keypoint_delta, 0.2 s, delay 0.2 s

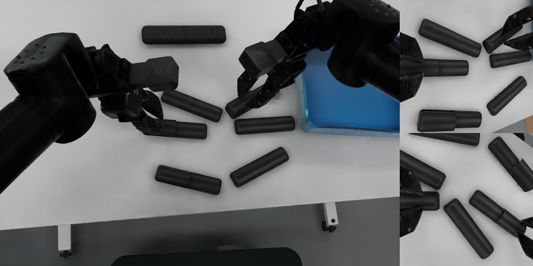R 220 825 366, -26 95 -17, -55 0 83, 16. L 32 824 304, 50 87 -2, -3 0 -100, 16. Camera 872, 14 94 32, 99 -14 0

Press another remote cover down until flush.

R501506501499501503504501496 L500508499500499505500499496
